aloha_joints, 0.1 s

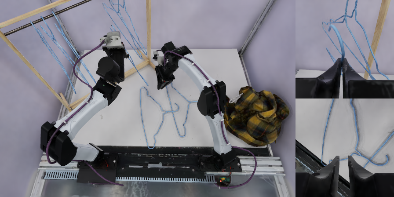R joints 29 134 133 -74 -26 6, 377 -9 141, -2 49 -87, 45 -78 -45, 17. L joints -31 78 67 31 -33 10, 419 174 437, 96 7 28, 7 -100 2, 4. Camera -160 16 962, 49 4 -87, 3 -100 -3
[-0.542, 1.358, 1.167, 0.545, -0.583, 0.183, 0.04, 0.499, 2.344, 2.317, -1.298, -0.448, 0.096, 0.19]

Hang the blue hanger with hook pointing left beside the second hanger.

[-0.478, 1.451, 1.374, 0.445, -0.516, 0.328, 0.00, 0.575, 2.288, 2.125, -1.165, -0.248, 0.010, 0.20]
